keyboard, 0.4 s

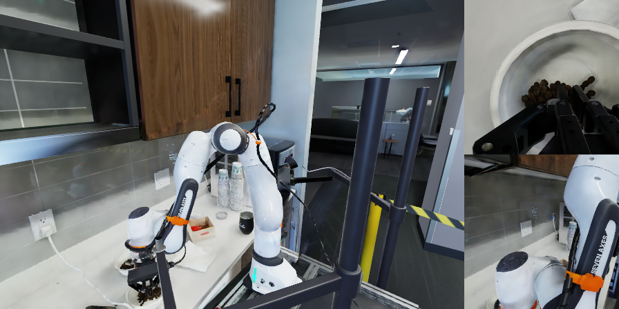R -320 729 688, 1 100 0, -89 1 -45, 8. Camera 771, 0 25 97, 100 0 0

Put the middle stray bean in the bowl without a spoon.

> a1 r1 w1 x2
